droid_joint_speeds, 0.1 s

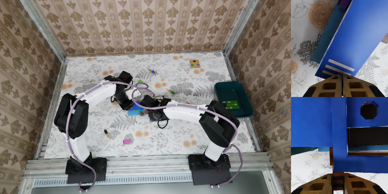R joints 49 99 59 -36 14 47, 248 -62 48, 34 2 -94, 3 -100 0, 12. L joints -33 107 76 -53 11 27, 298 95 68, -1 -21 -98, -84 -52 13, 0. Camera -138 -9 939, 49 1 -87, -3 -100 -2

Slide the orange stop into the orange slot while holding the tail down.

[0.01, 0.03, 0.03, -0.02, 0.03, 0.02, 0.90, 0.00, 0.00, 0.00, 0.00, 0.00, 0.00, 1.00]
